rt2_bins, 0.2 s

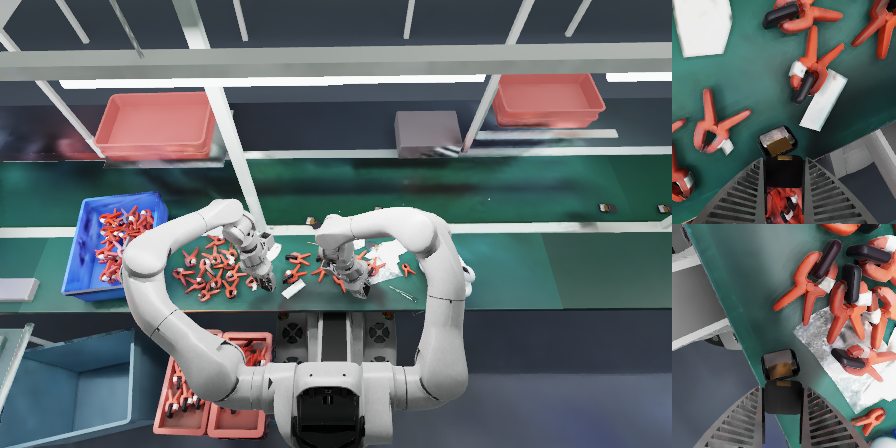R 359 -107 91, -2 -29 -96, 95 -31 7, 36. L 375 237 91, -18 -8 -98, -39 -91 14, 36. Camera -85 -25 1367, 49 1 -87, 0 -100 -1

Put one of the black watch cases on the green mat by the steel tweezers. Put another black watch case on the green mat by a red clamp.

0 125 123 111 120 130 130 185 121 131 112 125 135 118 184
